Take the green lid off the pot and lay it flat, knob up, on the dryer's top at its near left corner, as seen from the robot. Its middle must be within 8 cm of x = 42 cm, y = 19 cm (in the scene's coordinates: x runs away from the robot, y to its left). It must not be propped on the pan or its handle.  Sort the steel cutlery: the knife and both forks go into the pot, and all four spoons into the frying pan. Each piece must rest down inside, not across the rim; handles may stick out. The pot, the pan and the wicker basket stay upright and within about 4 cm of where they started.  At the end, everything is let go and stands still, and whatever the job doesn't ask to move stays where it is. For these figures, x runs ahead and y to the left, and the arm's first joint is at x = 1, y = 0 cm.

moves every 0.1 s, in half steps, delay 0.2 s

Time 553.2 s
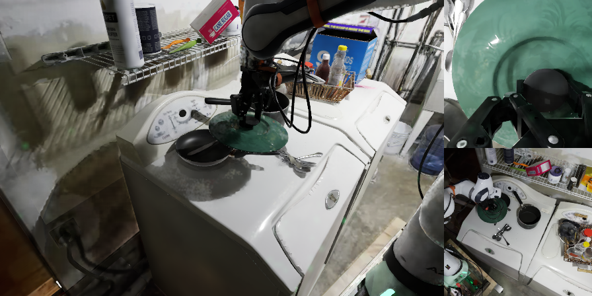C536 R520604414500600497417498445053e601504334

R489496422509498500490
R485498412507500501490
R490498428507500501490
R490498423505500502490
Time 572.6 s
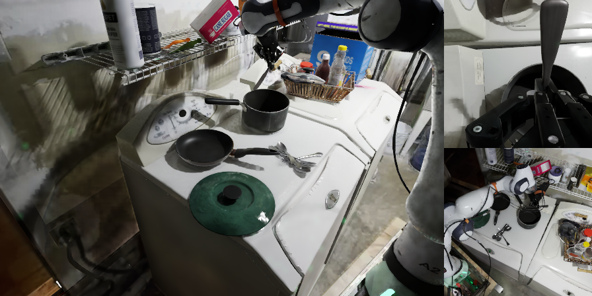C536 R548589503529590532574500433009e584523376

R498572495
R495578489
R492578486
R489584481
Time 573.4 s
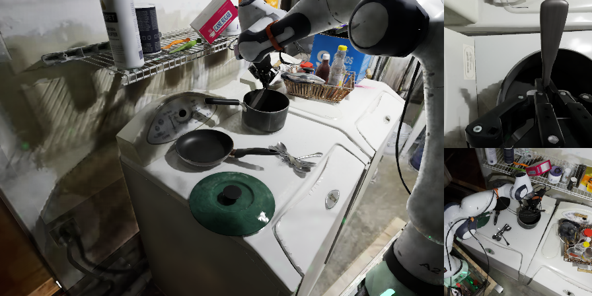C536 R545611501530590531574498433009e581526379

R499546487
R500538489
R500532491
R502528490
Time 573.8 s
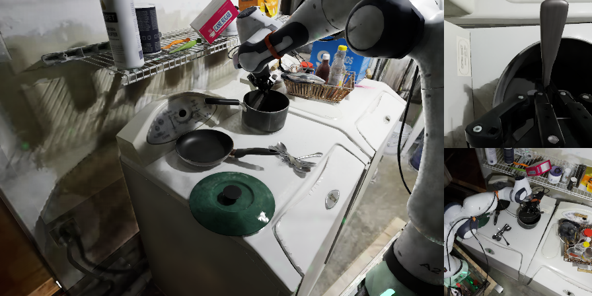C536 R545618501531590531574498433009e581527379

R503526492
R503526492
R501526493
R500522491
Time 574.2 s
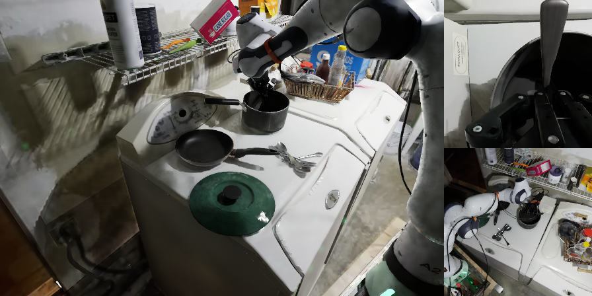C536 R545621501531590531574498433009e580528380

R500516491
R501512493
R503508492
R503506492
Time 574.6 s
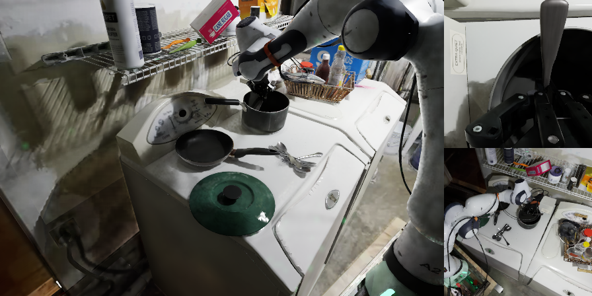C536 R545623501531590531574498433009e580529381

R503506492503502503514
R500506491503502503512
R502504490503502503512
R502502490
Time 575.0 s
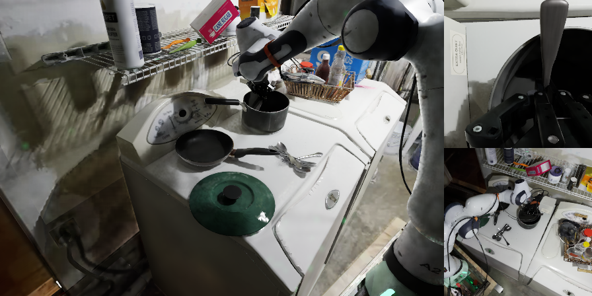C536 R545624501530590532574499433018e580529381

R504496489
R505494491
R504492494
R501494497
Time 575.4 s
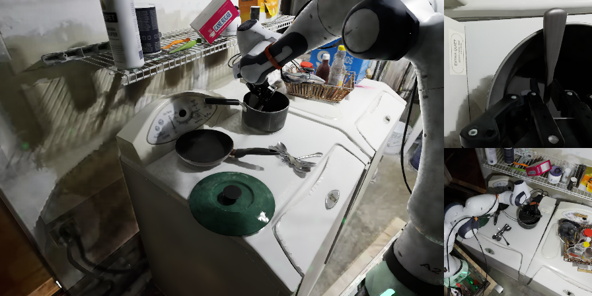C536 R545625500530590532574500432021e580528380

hold
hold
R498504501
R498504501
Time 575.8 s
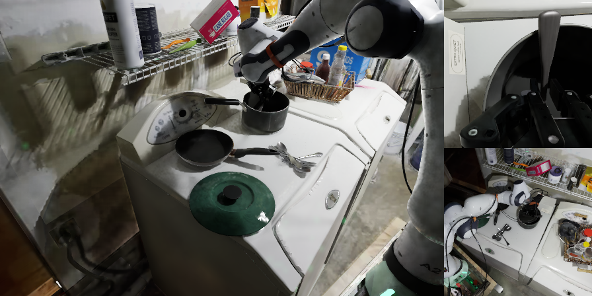C536 R545624499530590532574500432021e581527379

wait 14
R500498504
R500498504
R499462503501512502500
R500428500502522505500
R505412481500536509500
R506410460497544512500
R506430440492548517500
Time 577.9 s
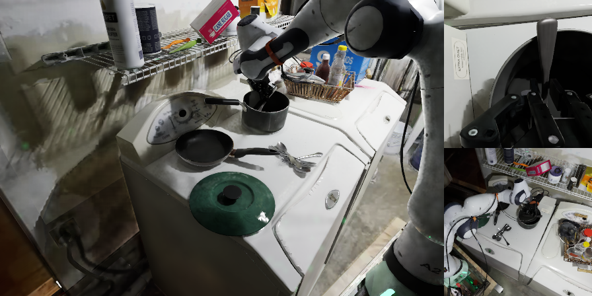C536 R545618501531589532568503426021e581527379

R507452431491550519500
R510474423491550519500
R513488420489550520500
R516498412489550520500
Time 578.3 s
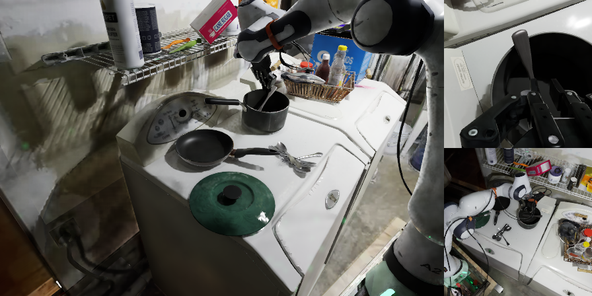C536 R546609495531592524547507412021e582524376

R516500403489550520500
R518500398489550520500
R519498393490550522500
R520496393488552523500
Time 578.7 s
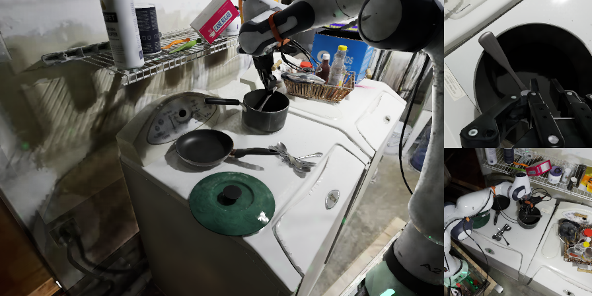C536 R547610487527595514523508403021e584521373

R522496392488552523500
R522496392490550522500
R520498393490550522500
R519498393492550521500
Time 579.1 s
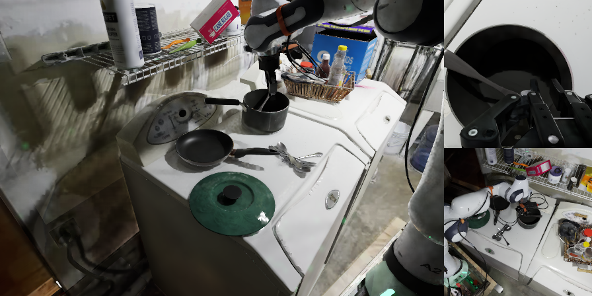C536 R549610476521598505496506400021e587517368

R518498396494550520500
R517498401496552517506
R517498405500552515506
R516498408503554512500
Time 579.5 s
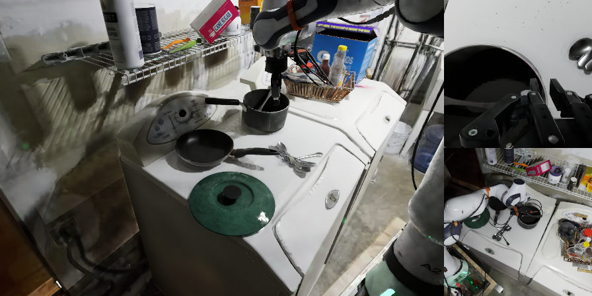C536 R551611465514599498470503405022e591513361

R514498408503554512500
R514498407503554512500
R512500407503552512500
R511500406505552511500
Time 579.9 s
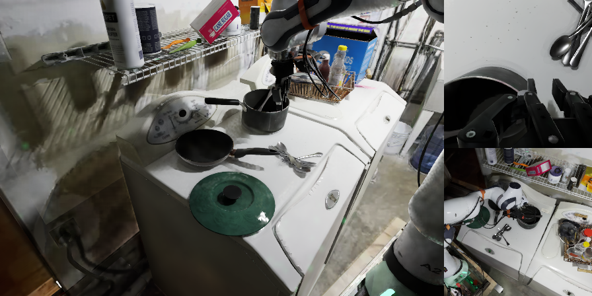C536 R554611456511599497445504416027e595509354

R511500406505552511500
R511500406505552511500
R509498406506552513500
R510500408506552513500
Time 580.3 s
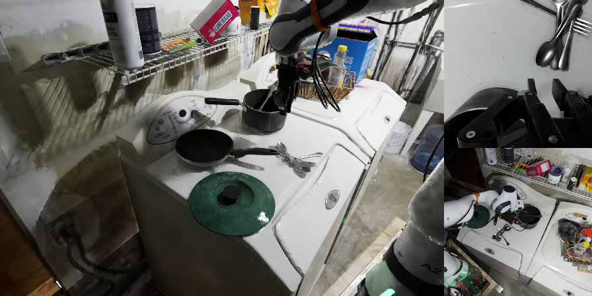C536 R555611447509600497425505434027e599506346

R508504409505554511500
R508508414505554511500
R508514420505554511500
R510532423504546509500
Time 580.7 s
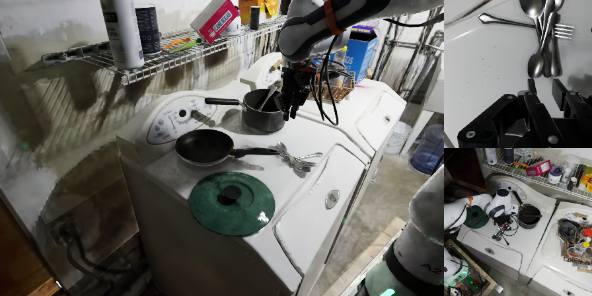C536 R557612438505600499410504457027e604505338

R513546424502540510500
R512538438501528508500
R511542451501516506500
R508540464501508506500
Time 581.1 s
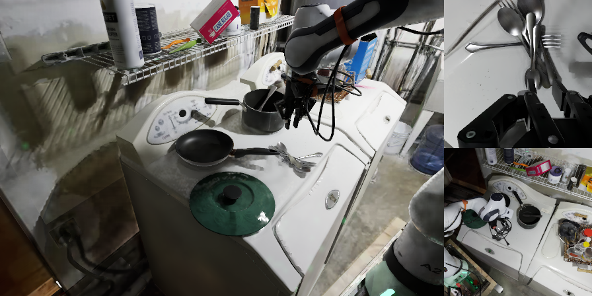C536 R557617430503600500403503477027e606504333

R507542471501506506500
R506540473500504504500
R506536478
R503532481
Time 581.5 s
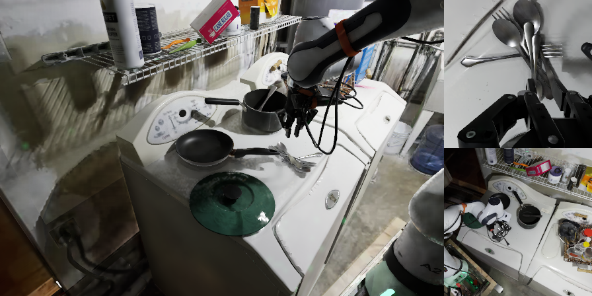C536 R558623428502600501402502479027e606504332

R502530484
R502528484
R504528483
R504528483
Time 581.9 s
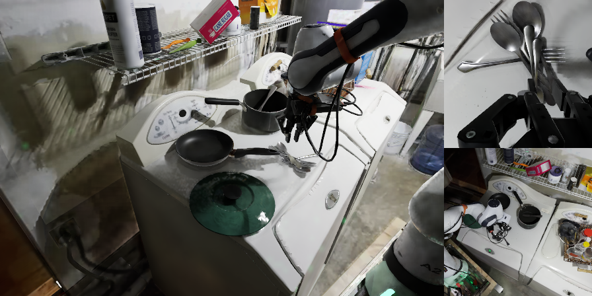C536 R558626427502600501402502479027e606504333

R504520483
R504514485
R502510486
R502508486
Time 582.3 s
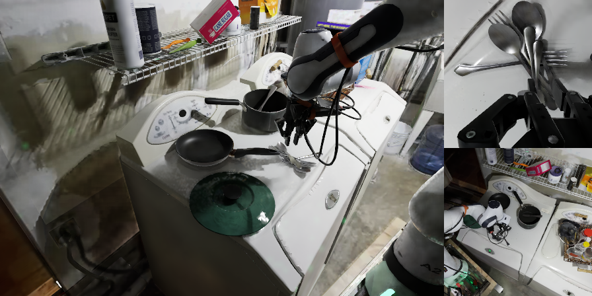C536 R558629427502600501402502479027e605504335

R502506486
R504506485
R502506486
R502502490
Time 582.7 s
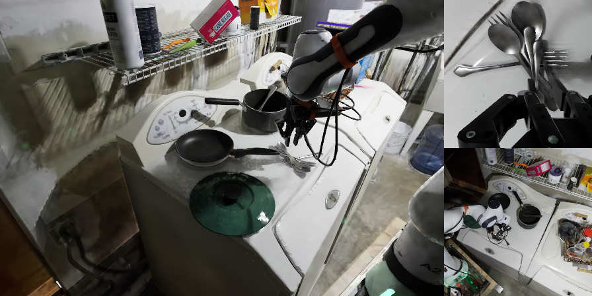C536 R558629427501600501402502480027e605504335

R501498493
R502496495
R501494497
R501494497
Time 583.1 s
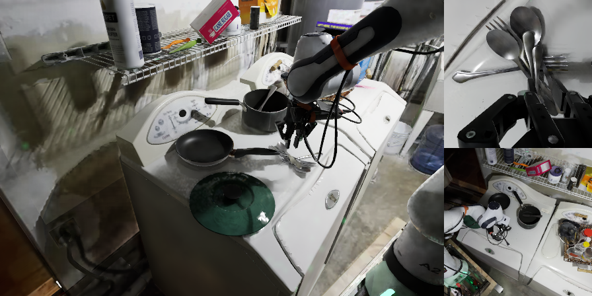C536 R558630426501600500402501481027e605504334

R502496499
hold
hold
hold
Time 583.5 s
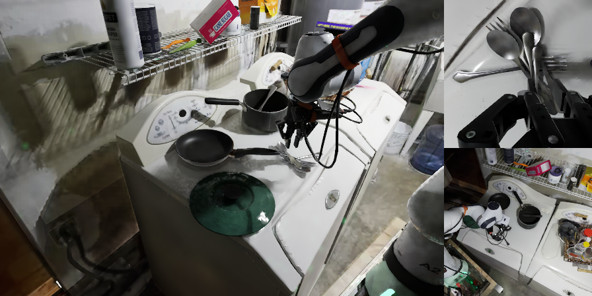C536 R558630425500600501402501481027e605504334

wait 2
R505524502
R509546505
R509544505
R505552507
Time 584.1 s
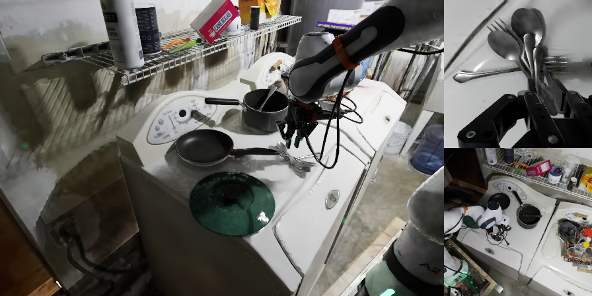C536 R559631425500600501402500480027e605504334

R502552510
R500544511
R498538510
R498532510
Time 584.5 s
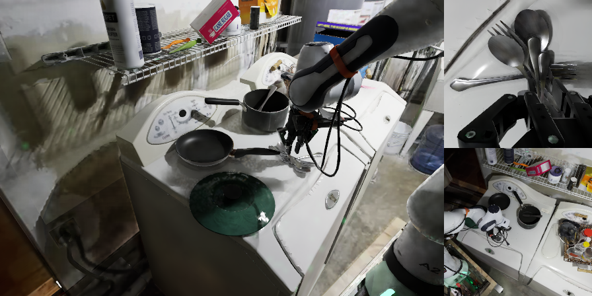C536 R560637425500600501402500480027e604504337

R498522510
R500516509
R500512509
R500510509
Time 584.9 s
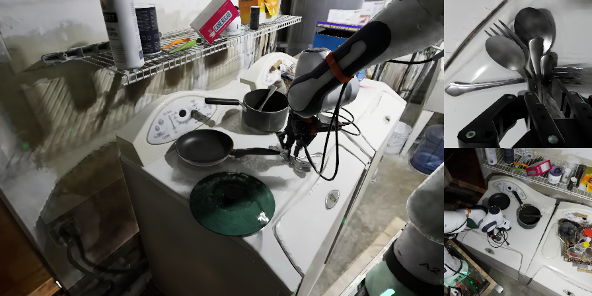C536 R560640425500600500402500480027e602505339

R499510507
R499510507
R499508507500500500474
R499506507500500500474
R498502505500500500477
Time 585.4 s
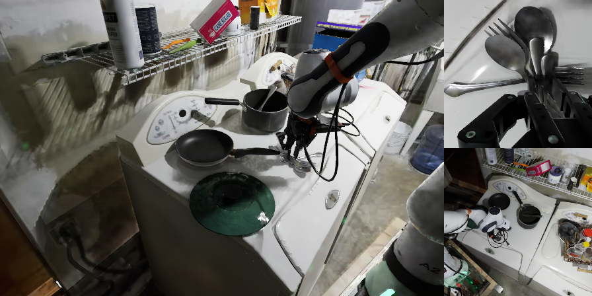C536 R560641425500600501402500481024e602505340

R497500503500500500486
R495498502500500500492
R495498502500500500492
R496498502500500500492
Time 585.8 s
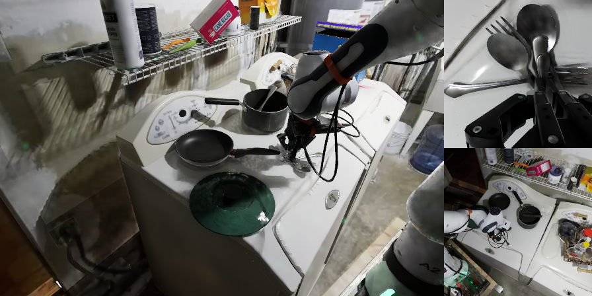C536 R560641426500600501402500481009e602505341

hold
hold
hold
hold
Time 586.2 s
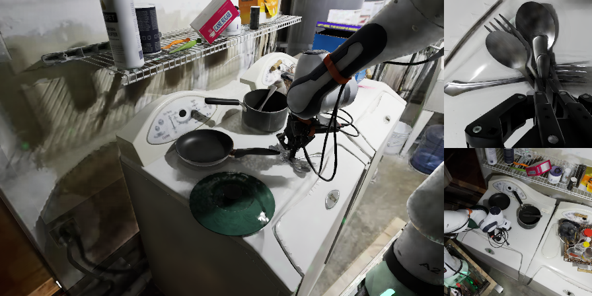C536 R560641426500600501402500480009e602505341

R499492498
R499486498
R501472497
R503458497
R504460494
R505468491
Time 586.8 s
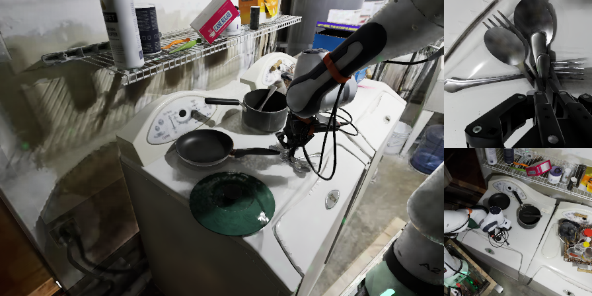C536 R559640427500600501402500480009e602505341

R506478489
R507486486
R507488486
R507488486
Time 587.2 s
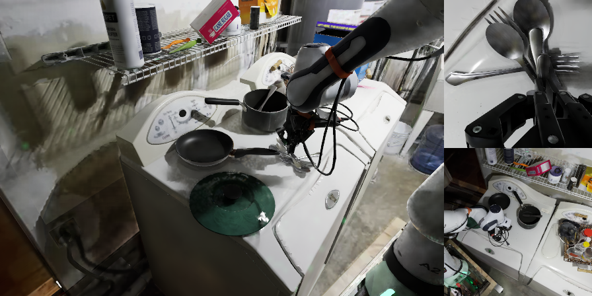C536 R559637428500600501402500480009e603505339

R506488489
R505492491
R503496492
R502502495
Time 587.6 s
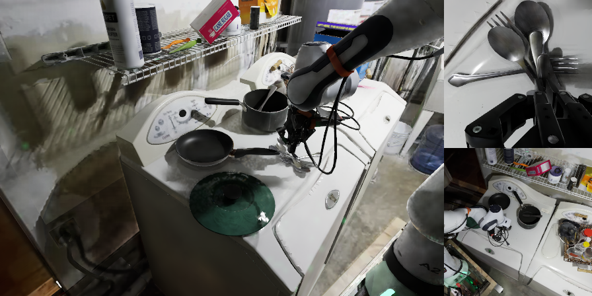C536 R559635427500600501402500480009e603505338

R502504495
R501504497
hold
hold
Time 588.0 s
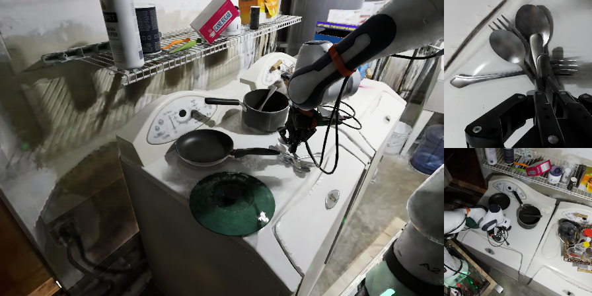C536 R560635426500600500402500480009e604504337

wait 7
R499466503500498500492
R498432501500496500492
R478398499500490500492
R459376496497486499492
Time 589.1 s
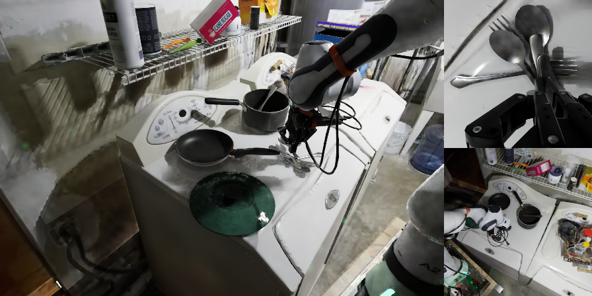C536 R560633426500600501402500481009e605504335

R434398494497480499492
R415430491497476499492
R411464491495476498492
R407490493494476496492
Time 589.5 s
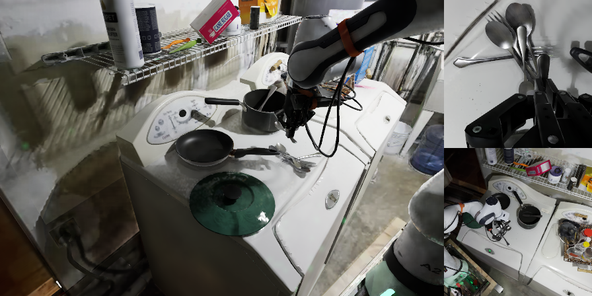C536 R552617426499600503403500475009e607504330

R403502499492476497492
R403510503492478497492
R399512505491478495492
R398512506491478495492
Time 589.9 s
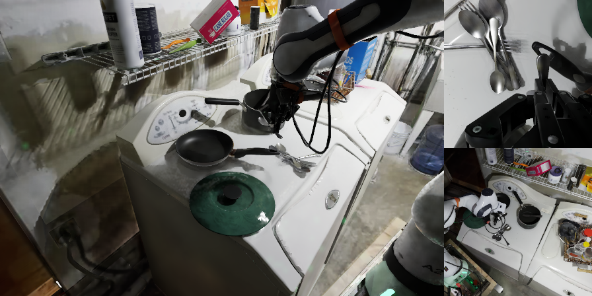C536 R538615424498600504406500465009e605504331

R398512506491480495492
R396510507494480496492
R396510507494480496492
R398510506494480496492
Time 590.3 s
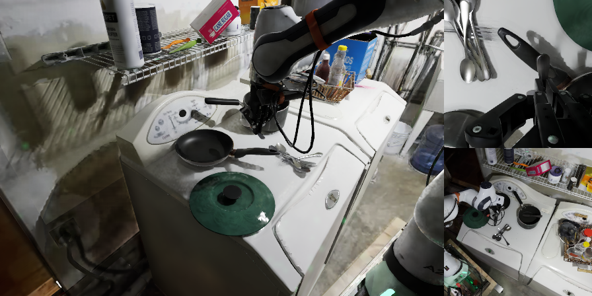C536 R524615423498600503410500456009e599505337

R396512507493480494492
R397512508493480494492
R397514510495480493492
R398516512495478493492
